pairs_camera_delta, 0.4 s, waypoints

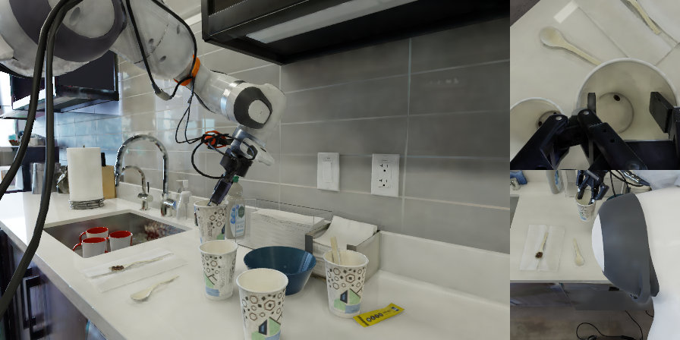R -117 102 770, -50 86 5, -6 -9 99, 51. Camera 350, -1 -100 -9

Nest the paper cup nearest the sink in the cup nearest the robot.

position x=+1 y=-1 z=-2 rotation rx=-0.2 ry=-0.1 rz=-0.4 grip=+1
